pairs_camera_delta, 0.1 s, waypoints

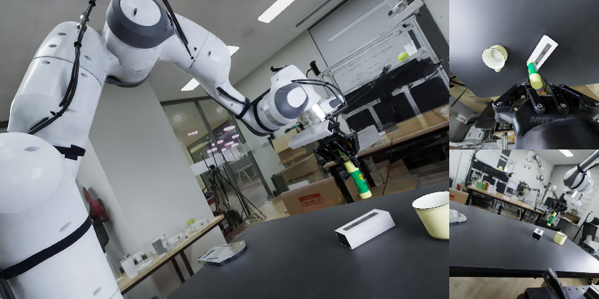R 375 44 760, 62 78 10, -50 29 82, 30. Camera 381, -44 -90 6

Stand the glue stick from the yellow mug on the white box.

position x=-13 y=+32 z=+25 rotation rx=-0.7 ry=-1.1 rz=-0.6 grip=-30
